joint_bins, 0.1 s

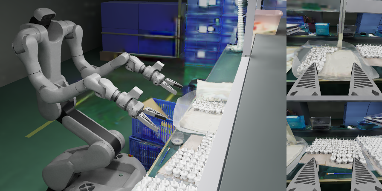R joints -67 1 -1 -102 1 -55 -1, 514 -215 142, 90 1 -44, 1 -100 -1, 119. L joints 75 2 -4 -114 -2 58 -4, 469 261 155, 91 -1 -41, 0 -100 3, 119. Base. Camera 960 -1575 808, -34 87 -34, 93 37 0

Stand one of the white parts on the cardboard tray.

128 128 128 128 128 128 128 253 130 129 127 125 127 129 127 253 131 126 128
